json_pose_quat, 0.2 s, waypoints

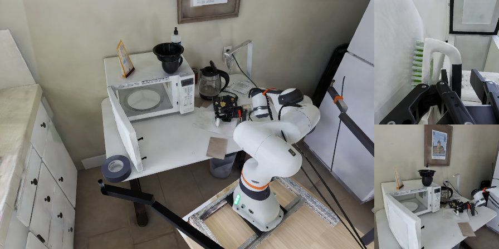R 550 -291 67, 53 83 -17, 7 15 99, 38. Camera -293 542 1059, 60 -42 -68, -58 -82 0
{"arm": {"position": [0.550, -0.291, 0.067], "rotation": [0.188, 0.208, 0.735, 0.618], "gripper": 0.038}}

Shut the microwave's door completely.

{"arm": {"position": [0.544, -0.300, 0.066], "rotation": [0.186, 0.207, 0.737, 0.616]}}
